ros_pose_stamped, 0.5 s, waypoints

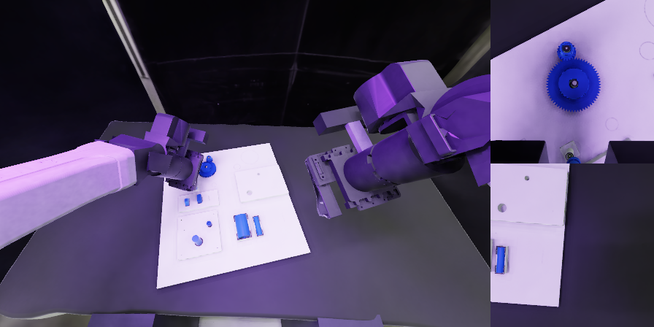R 248 -200 185, 28 8 -96, 29 -96 1, 74. L 361 139 45, 43 -14 -89, -30 -95 1, 10. Camera 121 -17 510, 57 0 -82, 1 -100 0
right_pose: {position: {x: 0.2484, y: -0.1998, z: 0.1848}, orientation: {x: -0.978, y: -0.144, z: -0.147, w: 0.018}}
right_gripper: {position: 0.0739}
left_pose: {position: {x: 0.3606, y: 0.1391, z: 0.0449}, orientation: {x: 0.962, y: -0.145, z: 0.227, w: 0.038}}
left_gripper: {position: 0.0103}

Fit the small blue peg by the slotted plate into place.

right_gripper: {position: 0.0740}
left_pose: {position: {x: 0.3639, y: 0.1416, z: 0.0491}, orientation: {x: 0.960, y: -0.141, z: 0.240, w: 0.035}}
left_gripper: {position: 0.0000}
